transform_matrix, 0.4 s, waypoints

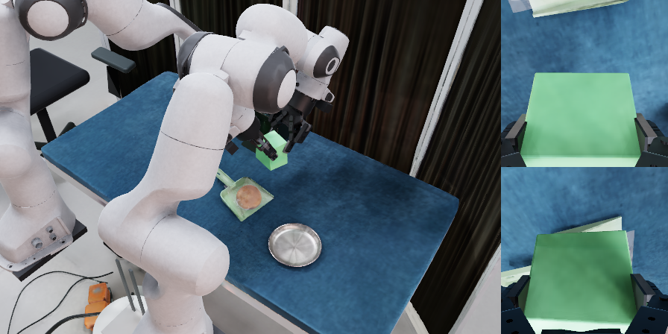R 536 -124 147, -56 13 -82, -29 -95 5, 63. L 492 -111 143, 47 -20 -86, 31 95 -5, 62. Camera -305 -687 1016, 57 45 -69, 62 -79 0
right matrix: 0.777 -0.293 -0.557 0.536 -0.268 -0.955 0.128 -0.124 -0.569 0.050 -0.821 0.147; gripper: 0.063
left matrix: -0.828 0.312 0.466 0.492 0.245 0.949 -0.200 -0.111 -0.504 -0.052 -0.862 0.143; gripper: 0.062

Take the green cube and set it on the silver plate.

right matrix: 0.770 -0.296 -0.564 0.535 -0.272 -0.954 0.130 -0.124 -0.577 0.054 -0.815 0.147
left matrix: -0.830 0.305 0.468 0.493 0.240 0.951 -0.194 -0.112 -0.504 -0.048 -0.862 0.144; gripper: 0.085
